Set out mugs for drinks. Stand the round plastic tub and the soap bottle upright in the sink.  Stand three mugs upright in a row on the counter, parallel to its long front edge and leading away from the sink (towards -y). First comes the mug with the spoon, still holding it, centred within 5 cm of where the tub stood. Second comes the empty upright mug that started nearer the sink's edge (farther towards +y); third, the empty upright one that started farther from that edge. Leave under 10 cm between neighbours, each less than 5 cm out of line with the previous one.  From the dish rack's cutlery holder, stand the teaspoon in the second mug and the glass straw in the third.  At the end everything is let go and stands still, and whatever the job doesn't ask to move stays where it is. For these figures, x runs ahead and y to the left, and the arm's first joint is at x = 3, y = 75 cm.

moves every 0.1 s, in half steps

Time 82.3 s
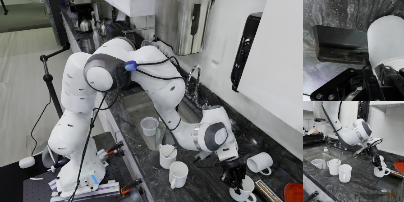C538 R589686346535581453580499559009e473565377

hold
hold
hold
hold
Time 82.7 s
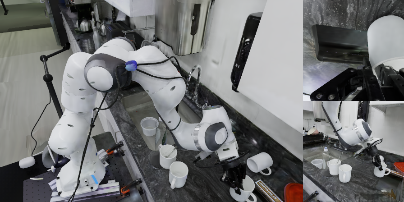C538 R589686346535581453580500560009e474565377

R500484500
R500468500
R498454500
R498442500
R494446501
R490454503
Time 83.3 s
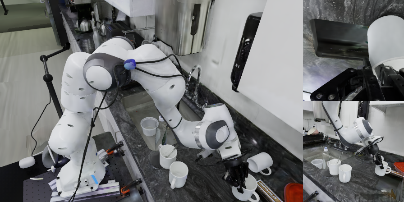C538 R590682345536581453580499560009e473564377

R488464503
R486472501
R486474501
R486474501
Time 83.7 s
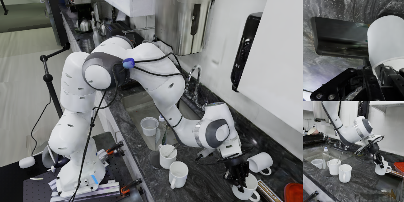C538 R590681345535581453580500560009e472564377

R486476503
R486482501
R486492499
R490500499
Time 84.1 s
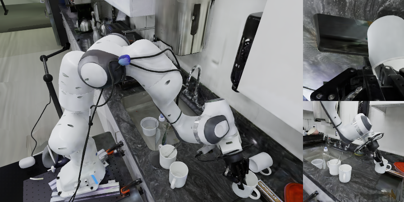C538 R589678346535581452580500560009e470562377

R494504497
R500506498
R502504500
R504502502
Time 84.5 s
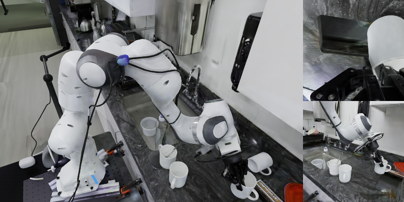C538 R588678346535581452580501560009e469562377

R506500503
R506500501
R506500501
R506500499
R506500499
R506500499
R506500499
R506500499
R506500499
R504502500
R504502500
R502504500
R502504500
R476502496
R447502491
R418502488
R392496487
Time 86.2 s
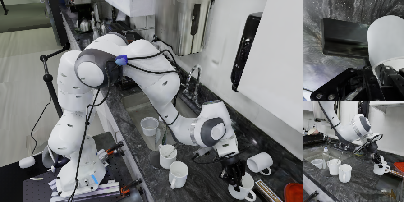C538 R584680345534581453580501560009e467561377

R378488488
R372482489
R370480491
R371480493
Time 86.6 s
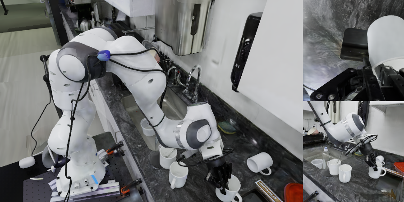C538 R570680342534581453580501560009e458557377

R399482498
R399484498
R399484496
R389486493
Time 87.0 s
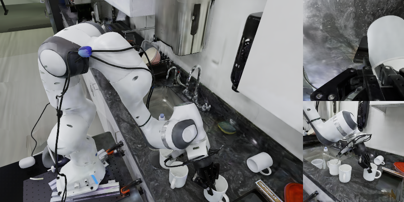C538 R558679341534582453580502560009e449554377

R409486495
R405486496
R401486496
R401488496
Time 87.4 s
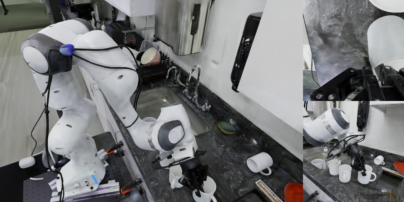C538 R547679339533582453580502560009e440552377

R419506498
R442524502
R464530506
R481532506
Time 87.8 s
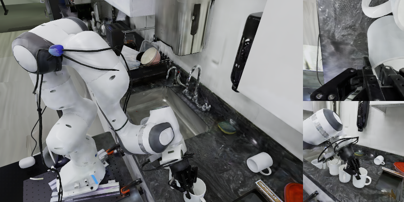C538 R539682339534581453580501560009e436552377

R490522503
R494514501
R496506500502502498514
R500500498500502496513
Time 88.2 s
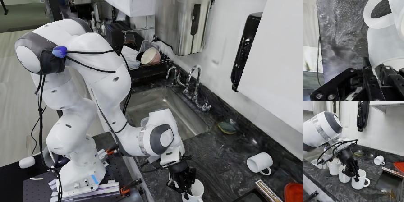C538 R538685339534581453580501560013e438552377

R500498498500500496512
R498500498500500498505
R494502501
R494504501
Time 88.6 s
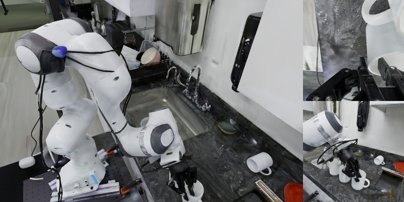C538 R539684339535581453580500559021e438552377

R494504501
R494504501
R494504501
R494504503
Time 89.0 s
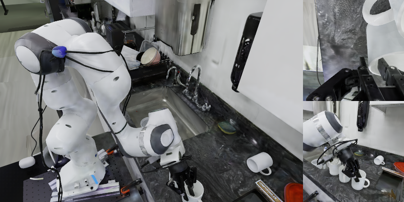C538 R538684339535581453580500559021e438552377

R494502503
R489478511
R484454520
R482416522
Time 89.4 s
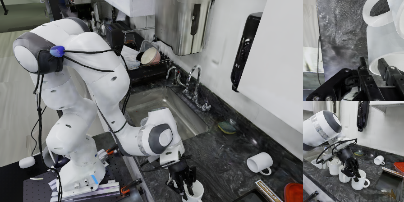C538 R538683340534582454581499559021e435552377

R482384522
R482382516
R479394512
R477432510
